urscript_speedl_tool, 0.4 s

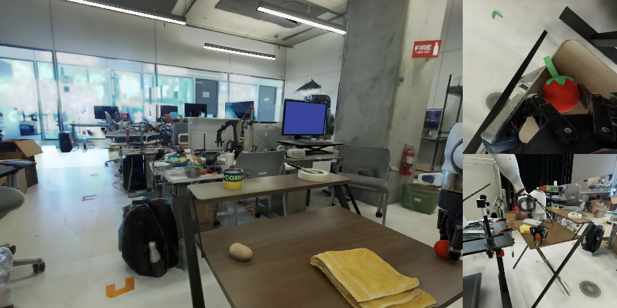R 595 342 549, -1 100 -2, -47 -2 -88, 56. Camera 367, 1 18 98, 100 -4 0

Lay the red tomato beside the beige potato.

speedl(in_tool([-0.001, 0.000, -0.018, 0.01, 0.01, 0.00]), a=5)
rq_move(245)
